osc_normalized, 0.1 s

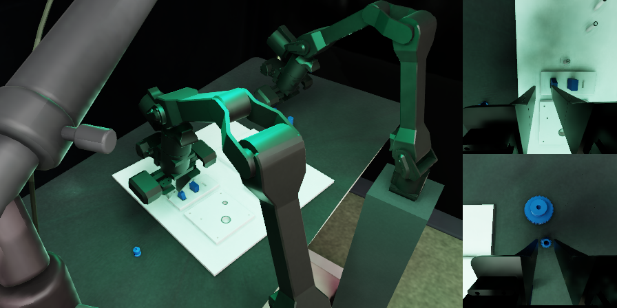R 419 -331 42, 43 -9 -90, -19 -98 0, 26. L 397 122 54, 21 -3 -98, -15 -99 0, 25. Camera -68 533 652, 46 -62 -63, -80 -60 0

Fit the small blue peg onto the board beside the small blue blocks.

[0.000, 0.000, 0.000, 0.000, 0.000, 0.000, 0.40, -0.038, 0.215, -0.014, 0.007, -0.029, 0.065, 0.42]
